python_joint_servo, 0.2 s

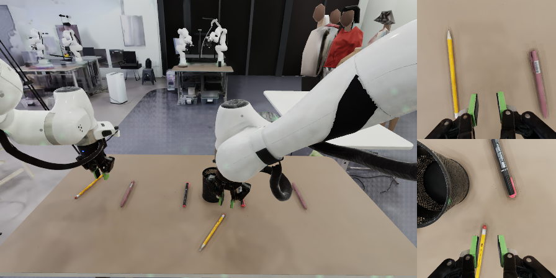R joints 19 8 19 -125 -9 137 66, 455 -64 64, 10 0 -99, -32 -95 -3, 27. L joints -9 7 8 -125 -2 142 11, 592 394 67, 16 -2 -99, -17 -98 -1, 27. Camera -115 2 577, 89 -1 -45, 0 -100 1
right.servo_j([0.338, 0.134, 0.337, -2.178, -0.163, 2.396, 1.145])
right.gripper.move(0.027)
left.servo_j([-0.152, 0.120, 0.141, -2.185, -0.039, 2.484, 0.197])
left.gripper.move(0.027)

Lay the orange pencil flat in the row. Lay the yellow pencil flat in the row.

right.servo_j([0.387, 0.147, 0.365, -2.167, -0.105, 2.329, 1.317])
left.servo_j([-0.092, 0.269, 0.161, -1.967, -0.062, 2.285, 0.368])
